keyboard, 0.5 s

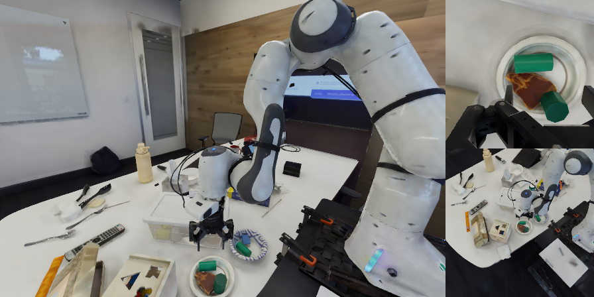R -26 509 463, -3 100 -1, 99 3 12, 77. Camera 621, 1 32 95, 100 -3 0

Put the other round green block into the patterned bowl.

> x1
